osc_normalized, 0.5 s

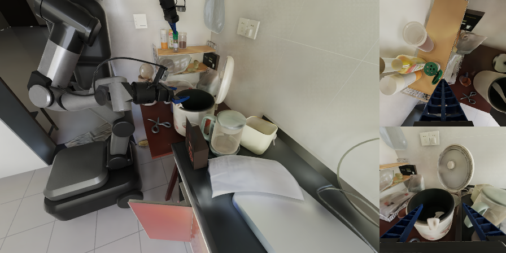R 337 -310 334, 93 26 -27, 27 -96 1, 101. L 483 236 491, 32 19 -93, 32 -95 -8, 0. Camera 134 -930 695, 29 69 -66, 93 -36 2

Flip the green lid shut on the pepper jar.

[0.000, 0.000, 0.000, 0.000, 0.000, 0.000, -1.00, 0.058, 0.213, -0.002, 0.000, 0.000, 0.000, 1.00]
